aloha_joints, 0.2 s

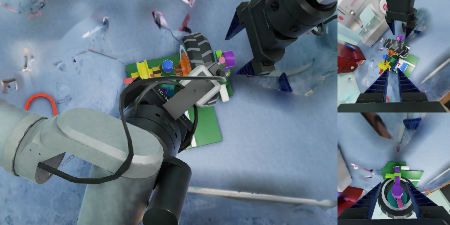R joints 81 -166 -82 -59 -133 68 3, 480 -158 119, -1 30 -95, -97 -22 -6, 74. L joints -95 43 -62 -134 57 95 30, 357 -24 225, 61 -26 -75, -68 -66 -32, 25. Camera 155 -2 858, 27 -3 -96, -1 -100 3
[-1.654, 0.755, -1.086, -2.331, 0.998, 1.658, 0.532, 0.24, 1.405, -2.895, -1.438, -1.033, -2.322, 1.186, 0.060, 0.72]

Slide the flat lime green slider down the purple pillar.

[-1.654, 0.755, -1.086, -2.331, 0.998, 1.658, 0.532, 0.25, 1.421, -2.897, -1.448, -1.010, -2.330, 1.191, 0.042, 0.72]
